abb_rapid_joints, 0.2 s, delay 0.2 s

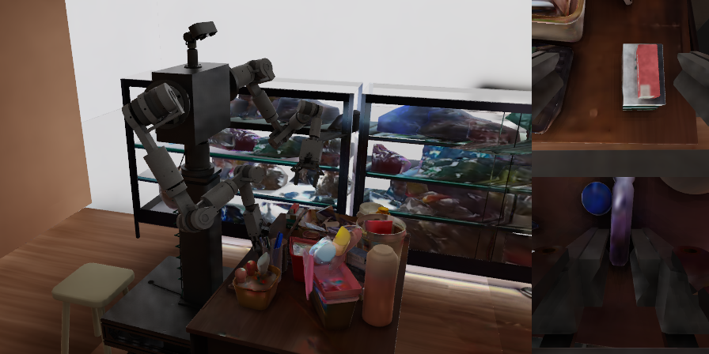R joints 122 -90 -132 -94 15 100 56, 277 -129 18, 24 4 -97, 14 -99 0, 14. L joints 70 72 -72 -116 -55 94 33, 332 245 182, -1 -54 -84, -100 1 0, 72. Camera 849 -1678 947, -32 88 -34, 94 34 0
T_ROB_R: MoveAbsJ [121.7,-89.6,-131.7,-93.5,14.9,100.5,56.3], vmax, fine, tool0;
T_ROB_R: g_MoveTo 14.3;
T_ROB_L: MoveAbsJ [70.2,72.0,-72.4,-116.1,-55.3,93.7,32.9], vmax, fine, tool0;
T_ROB_L: g_MoveTo 72.3;

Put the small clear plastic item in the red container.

T_ROB_R: g_MoveTo 4.1;
T_ROB_L: g_MoveTo 74.2;
